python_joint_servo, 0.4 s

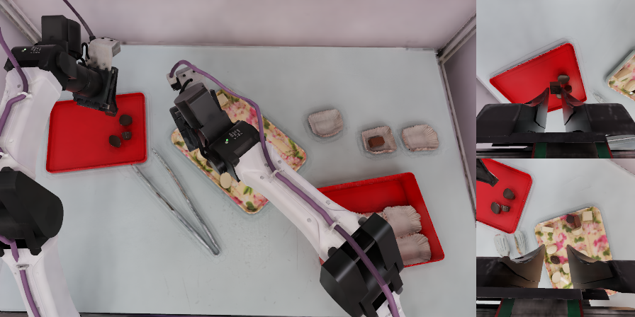R joints 43 136 119 -28 9 9, 462 95 100, 62 37 -69, 50 -87 -2, 47. L joints 4 141 132 -62 7 15, 526 325 74, 34 -10 -93, -23 -97 2, 23. Camera 161 0 750, 33 1 -94, 2 -100 0
right.servo_j([0.751, 2.379, 2.082, -0.482, 0.149, 0.165])
right.gripper.move(0.047)
left.servo_j([0.065, 2.458, 2.302, -1.077, 0.116, 0.266])
left.gripper.move(0.023)

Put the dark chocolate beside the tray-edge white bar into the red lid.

right.servo_j([0.783, 2.494, 2.181, -0.428, 0.191, 0.167])
left.servo_j([0.091, 2.476, 2.302, -1.011, 0.115, 0.281])
left.gripper.move(0.013)
